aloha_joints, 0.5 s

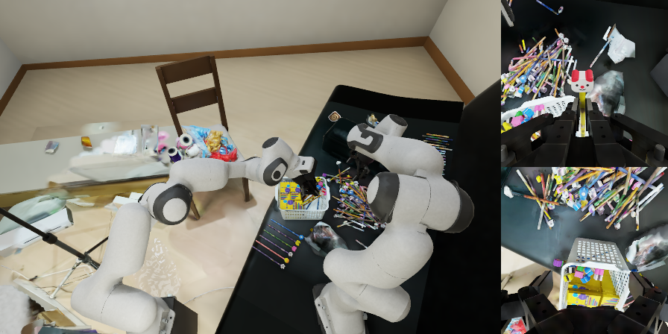R joints -43 9 22 -127 12 129 15, 501 -519 303, 0 24 -97, -100 -2 0, 85. L joints -20 58 -48 -78 2 142 23, 407 -335 306, -27 -59 -76, -91 40 2, 7. Camera -155 -43 1369, 56 -2 -83, -7 -100 -3
[-0.349, 1.006, -0.837, -1.369, 0.028, 2.471, 0.394, 0.08, -0.748, 0.159, 0.385, -2.214, 0.216, 2.259, 0.258, 1.00]

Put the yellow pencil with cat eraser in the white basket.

[-0.486, 1.342, -0.827, -1.026, -0.009, 2.492, 0.538, 0.00, -0.748, 0.159, 0.385, -2.214, 0.216, 2.259, 0.258, 1.00]
